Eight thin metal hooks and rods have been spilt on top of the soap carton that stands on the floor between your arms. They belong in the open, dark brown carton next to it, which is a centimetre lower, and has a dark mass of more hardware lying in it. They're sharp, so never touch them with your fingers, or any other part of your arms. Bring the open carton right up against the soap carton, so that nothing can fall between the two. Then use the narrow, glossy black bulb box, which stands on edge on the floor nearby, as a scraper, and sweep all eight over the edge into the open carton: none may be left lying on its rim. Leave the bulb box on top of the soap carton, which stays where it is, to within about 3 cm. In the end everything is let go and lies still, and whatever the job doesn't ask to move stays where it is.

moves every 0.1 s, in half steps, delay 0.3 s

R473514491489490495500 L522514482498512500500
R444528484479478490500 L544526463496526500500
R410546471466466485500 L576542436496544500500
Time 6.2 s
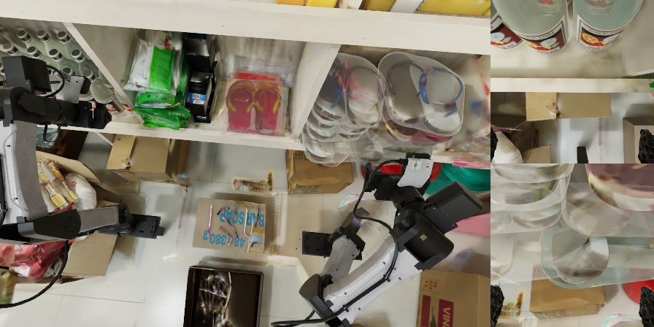C570 R591648304506552585600499494094 L388650340504589545599501490094

R397554459460462480500 L596542418500558500500
R402560450460466480500 L609542408504564498500
R420562448460474480500 L613544410505568493500
R435564453462480480500 L613550412505570493500
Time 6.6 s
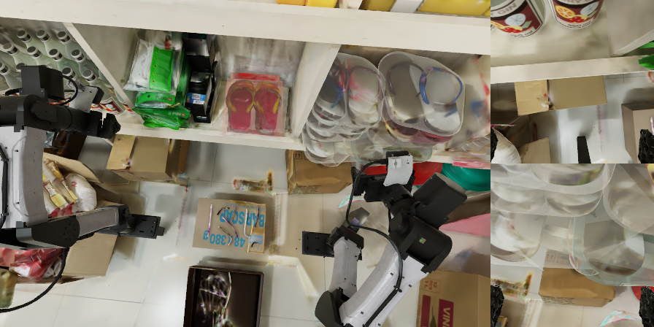C570 R579652304491560579599494516094 L394657334508592539597501478094

R435570459464478480500 L612554414507570491500
R431582457465468477500 L609560410507572493500
R425590452468458479500 L603564407506574495500
R423596442474446479492 L594572404504576500491
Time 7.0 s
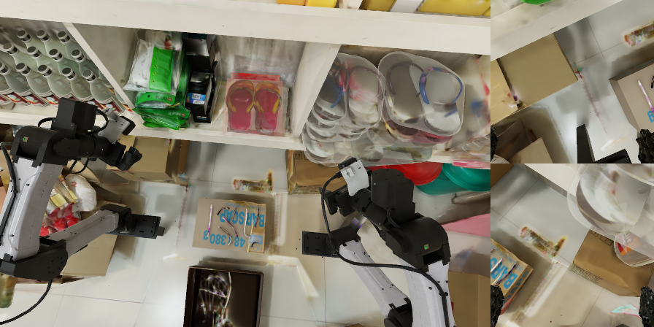C570 R558660295473576560586491550094 L411666318521592533583501445094

R419598434478434482492 L584580403504576502491
R416600428482422486489 L572588402502578504488
R414600425487414491493 L564592401502582504493
R415604416488404497488 L558594403500586502488
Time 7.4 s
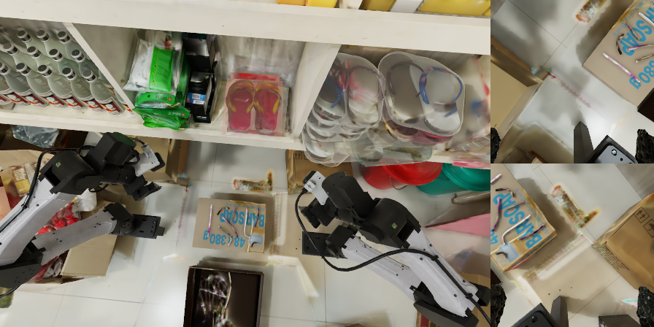C570 R545676286470589535565492575089 L427679300532593519549501413088

R416606410488398501492 L556596402498590500492
R420606408488394505489 L554598400496594496489
R419604404489392511492 L555602390491600493493
R423602401488390517490 L550602384487602489490
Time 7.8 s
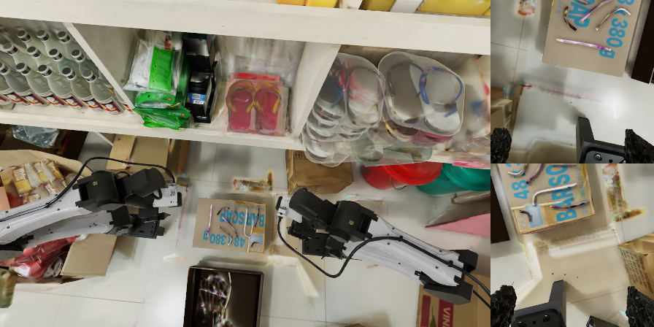C570 R536692275471594515532495595077 L435694284531595504510501400076

R427602399486390522494 L548598382482604484494
R433602396485390526494 L542598381480606480494
R438600392481390528500 L536596380475606474500
R446600389479390532500 L525598377473608473500
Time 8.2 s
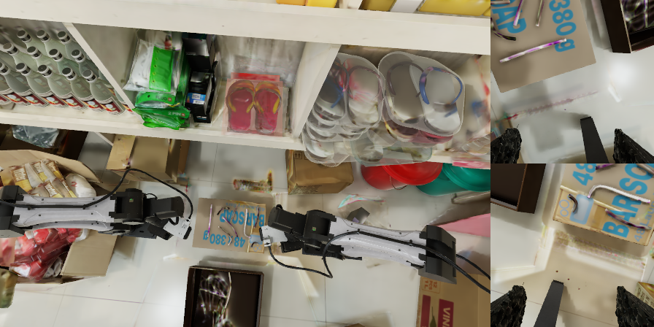C570 R527715260476596489474504596062 L439716266521597485456496410061

R454598388475390533500 L517598376469606471500
R462596387472392535500 L511594378465604470500
R466592387468394538500 L507590379460600468500
R466568405470412537500 L509566398462582468500
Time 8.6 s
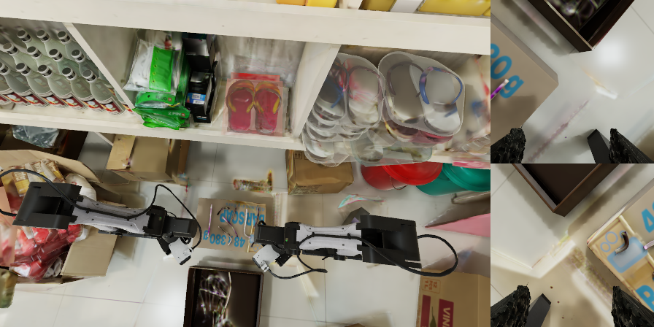C570 R523735245485594470428511569058 L439735251508595469417489445057

R459544420470430537500 L515542414465566470500
R458512444475456531500 L530508437469542473500
R472498461480472520500 L527494453476526480500
R487490473485484512500 L515488468481516490500
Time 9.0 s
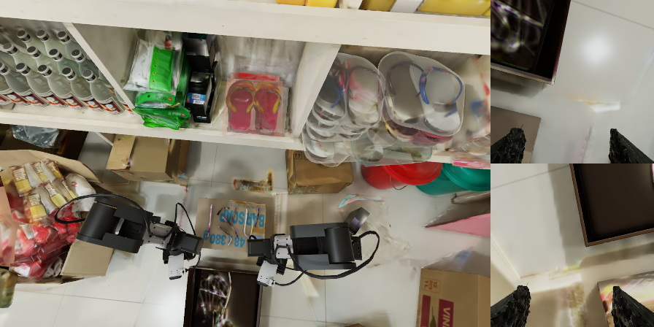C570 R522753232496589454404510527058 L435752238496590457401490488057

R498492478488490503500 L499490476486510497500
R504494481490492499500 L494492479488508503500
R506494481490494497500 L490492481488508505500
R508496485492494497500 L490494485490506505500
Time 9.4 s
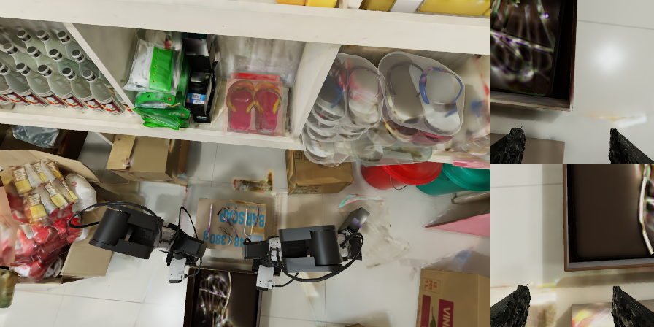C570 R517754228492586450401500515058 L439754233501587451400500499057

R509498489494496497500 L493496491492504505500
R510500495 L489500495
R508502499 L492500499
R506502501 L494500503
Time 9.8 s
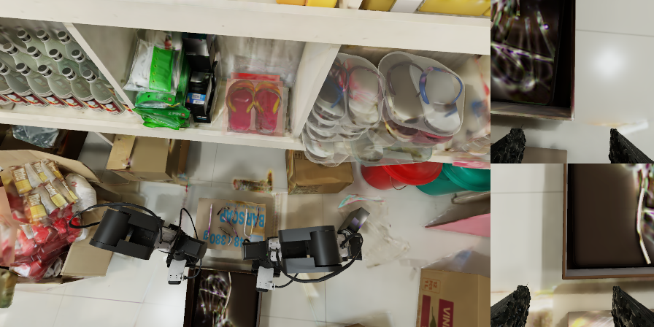C570 R517753226493584446401499512058 L440753231500585447400501502057

R504502502 L494502503
R504500502 L496502504
R504500502 L498502502
L498500502
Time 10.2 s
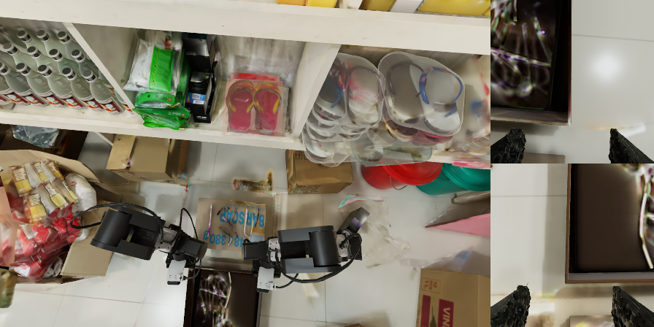C570 R517753226494583445401499511058 L439752230498584446400500503057

hold
hold
hold
hold
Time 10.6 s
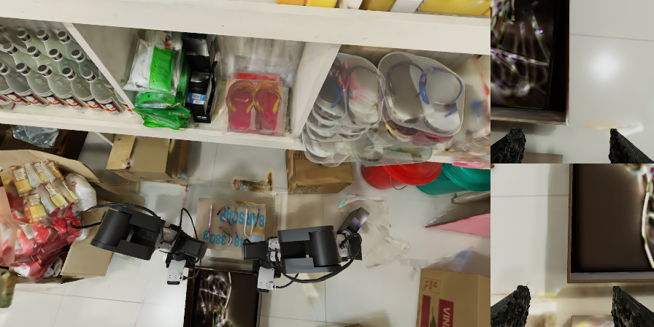C570 R518753226494583445401500511058 L439753231497584446400499503057

hold
R498516480 L502516480
R495532456496502500500 L504532457496498498500
R490556427494502501500 L506556427494498497500
R476568408490506505500 L518566406489494495500
R457568398487510511500 L533568394485490490500
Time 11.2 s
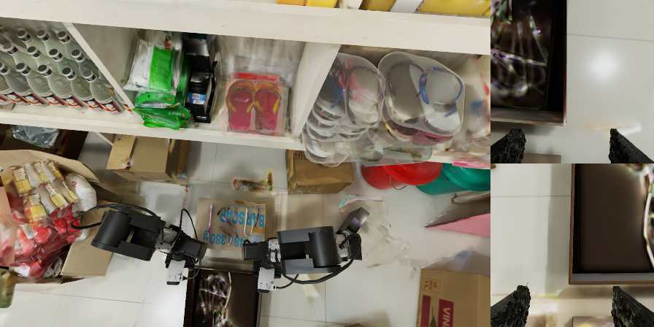C570 R519754224496583445400502510058 L437754229496584446400498504057

R443564393484514516500 L545564389482486486500
R438560406486516518491 L546560401484484486491
R441558416488516515491 L543558411488484485491
R449546435490514515491 L539548432491486487491
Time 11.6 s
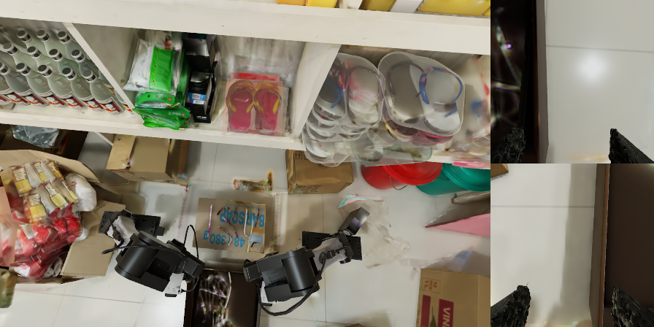C570 R523767211503583444400508505058 L433766217489583445401492508057

R455538452494512515495 L535540448495486488495
R461520474497512512500 L529520471495488488500
R465508488499512512500 L527508485497490490500
R469500495499510512500 L521500494497492490500
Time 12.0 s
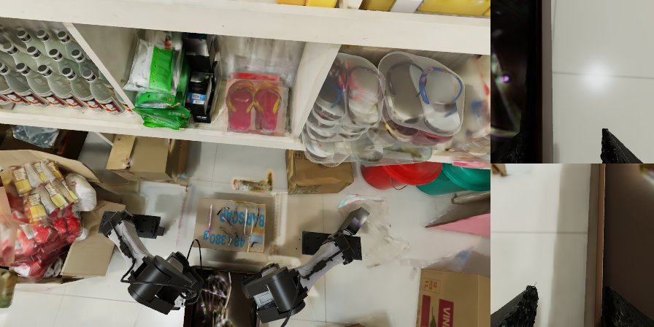C570 R520778199501580440400506507046 L435777205492581442400494507046

R472500499499508512500 L520500496499492490500
R476502499499506510500 L520500496499494490500
R478502500501506510500 L518500496499494490500
R480502500501506508500 L514500497499496492500
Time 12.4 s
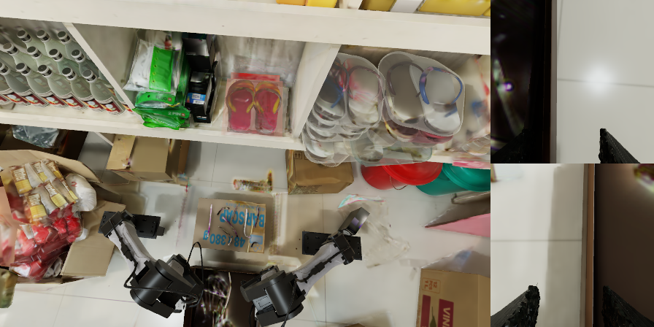C570 R518779196499579439401505509045 L436779202493580441400495505044

R484500500501504506500 L508500499
R490500499
R494500501
L496502500
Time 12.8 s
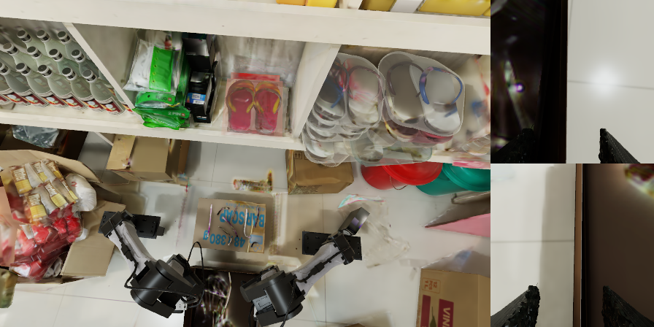C570 R516779196495579439401502511045 L439779202497580440400499502044

L494502503
L494502503
L496500502
L496500502
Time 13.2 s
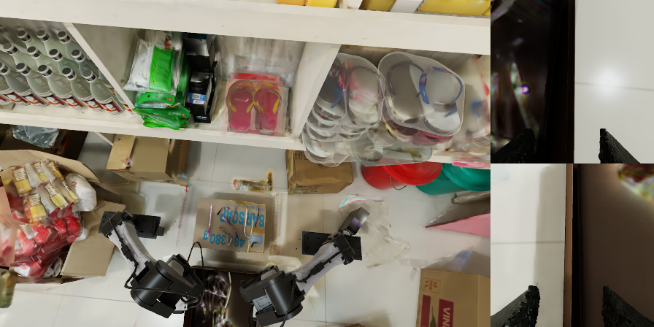C570 R515779196494579439401501512045 L439779201499580440400500502044

hold
R502500500500500500460 L498500502500500502460
R502500500500500500460 L498500500500500502460
R502500500500500500478 L498500500500500502476
L498500502500498502495
L498500502500498502495
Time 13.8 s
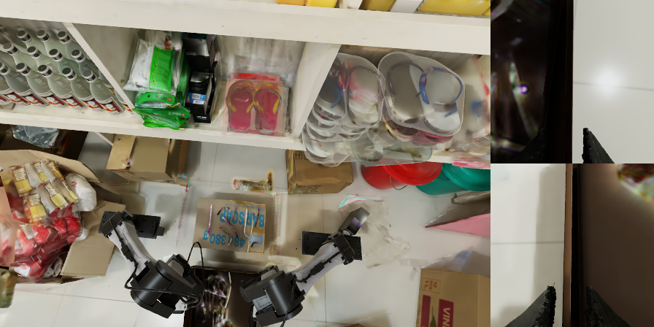C570 R515779196494579439401501511014 L439779201499580440400500502015

L498500502500498502495
R502490518 L504490518
R504480536 L506480534
R507480552 L505480552
R507480568 L507480570
R510480575 L510478571
R508480572 L511478565
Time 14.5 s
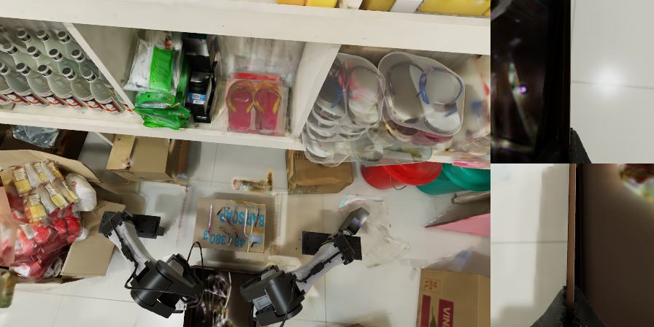C570 R515779197494579439401501511005 L439779203499580440400501503005

R508480561 L508478553494500505496
R507480552 L507478546494500505496
R505478544 L506478538494500505496
R504478538 L505478532494500505495
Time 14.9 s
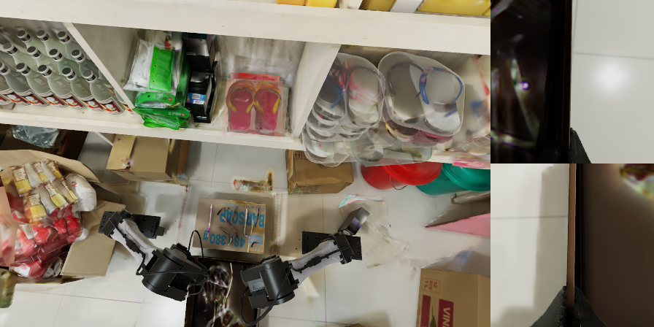C570 R517779208494579439401501512005 L440779214500581441400502503005

R502478534 L503478528494500505495
R501478530 L503478524494500505496
R499484524 L502484520494500505495
R500492520 L502492516494500505495
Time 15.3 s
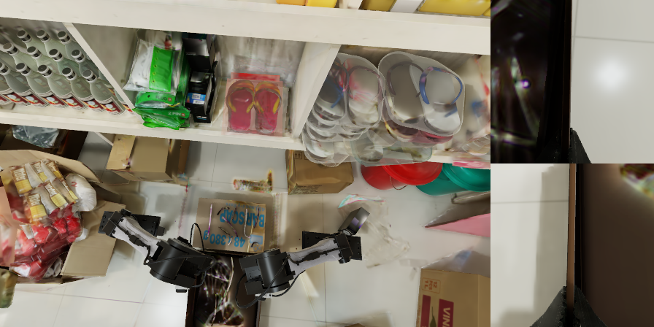C570 R517779214494579440401501512005 L441779220500581442400502503005

R497494508 L501494506494500505495
R496496498 L500498498494500505495
R498496500 L500498498494500505495
L500496500494500505495
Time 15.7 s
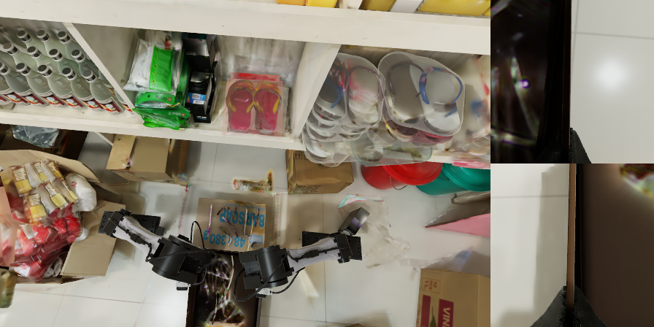C570 R518779215494579439401501511005 L441779221500581441400502502005

L496496500494500505495
L496496500494500505495
L498496500494500505495
L500496500494500505495
L498496500494500505495
L496498500494500505495
L496498500496500504495
L496498500496500504495
L496498500
L496498500
L496498500
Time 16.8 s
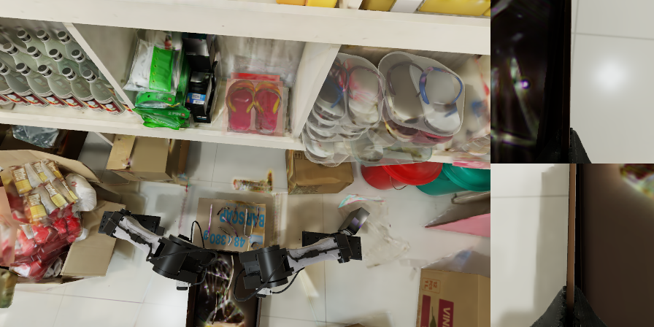C570 R518779215494579439401501511005 L441779221500581441400502502005

R498496500498500500532 L496496500496500504531
R498496500498500500532 L496496500496500504531
R501470510498498500522 L497468512498500502523
R508444515 L498444522
R510406533500500496500 L508402537502502496500
R511384549501504492500 L517372548503502494500
R525394570513526470510 L517360563510488497500
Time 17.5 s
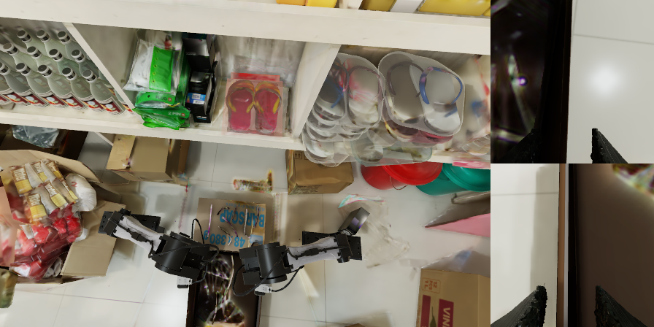C570 R517778218492579439401500513036 L440777223498579439400497500035

R545414584523546447510 L502364574519476506500
R564452590531568428513 L485372588528452519500
R572478593536584420509 L476380601535432528500
R578494592540596419513 L477386611538414532500
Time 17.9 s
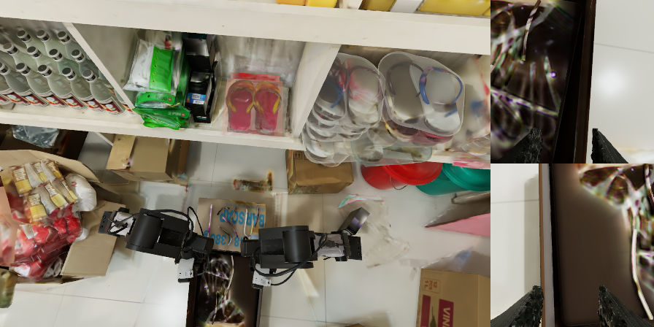C570 R512759227484579441402497522042 L446757230505579438400501492035

R576496595542604423509 L470392618536404534500
R569492599543610433512 L457400623532398537500
R565490604544614441508 L453402626530396537500
R570490607541616449510 L457398625527396529500
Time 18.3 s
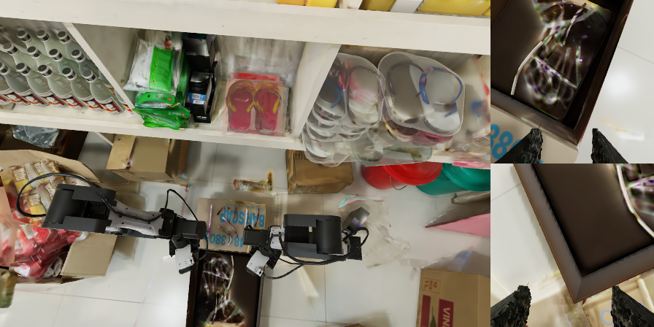C570 R516753240487589457420516557059 L449733243521583449408499460035

R576492609540618456506 L459392625527396523500
R582492612536620462508 L451396626524396520500
R586492614533620466505 L447398624522398516500
R595494615527622473500 L445398624521398510500
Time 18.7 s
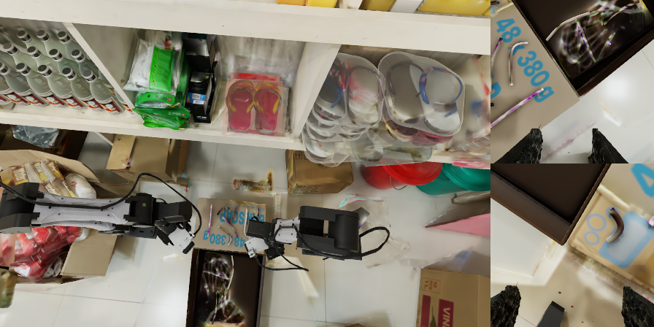C570 R522751255491597478465518592073 L446715260531590470440494420035

R601498616522620476500 L443396623521402504500
R614502613514618480500 L442392621520404498500
R618504610510616483500 L442390619519406492500
R631504595508612485500 L437392611519410490500
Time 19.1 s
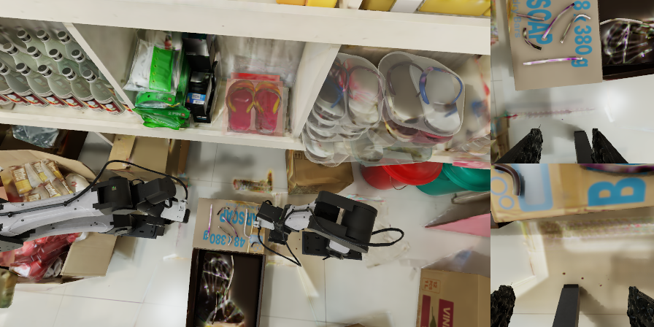C570 R533751272494600492527509596078 L440699277535593491488495401035

R638506584509608487500 L431394606517414490500
R653508556507602487500 L422398597517418492500
R663510537505596487500 L415400591515424494500
R668512510503586488500 L405410576512430499500
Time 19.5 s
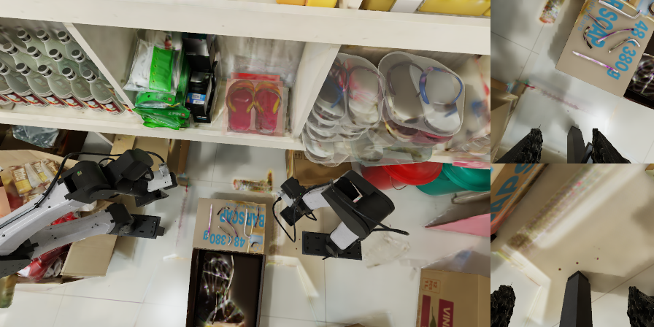C570 R551752288495600496580506559078 L433684294538592512537496407035

R669512498501574486500 L398418567510436503500
R667516482497564486500 L415434549509452505500
R666520472493558489500 L429446536509466507500
R666520470493556489500 L460462518511486507500
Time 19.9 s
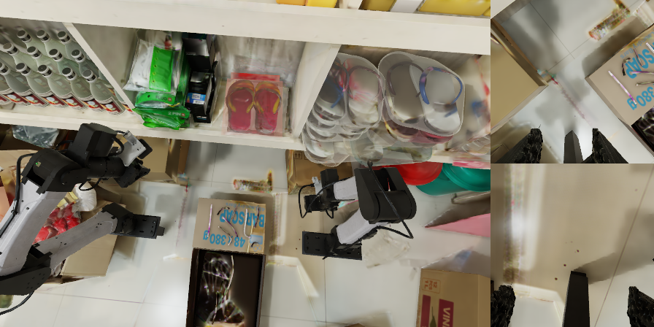C570 R576753294494600501600506503078 L419669309533589531574496433035

R668520474495552488500 L479474510511496507500
R659520465493546489500 L493480507513504507500
R646524452491544493500 L493480509513504507500
R612520454489532495500 L493478513515504506500
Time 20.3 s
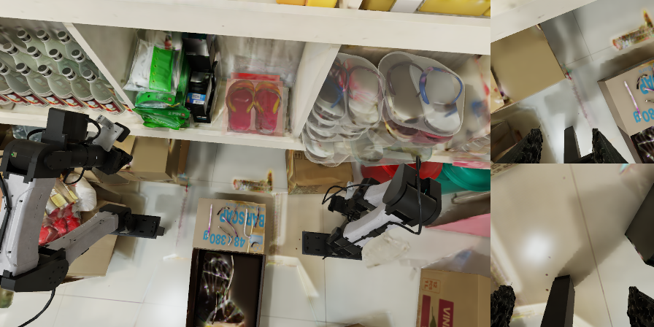C570 R599756290495600502593506464078 L410663314525590535587495451035

R580518457488524499500 L493478513517504506500
R537512472486510501500 L493480513515502506500
R508508479484502504500 L493488513511500507500
R490506483485498506500 L493492513509500507500
